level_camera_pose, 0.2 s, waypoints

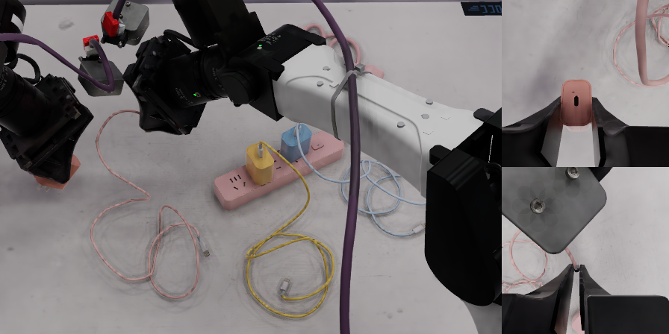R -123 608 488, -78 59 22, 27 0 96, 6. L -240 658 449, 39 91 15, 55 -10 -83, 27. Camera 760, 1 83 56, 100 -1 0
R469652372422559522527500596006 L440664362539591515555490417027

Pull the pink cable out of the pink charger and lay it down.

R471667371436574520530501595000 L428667361516599504563493423000
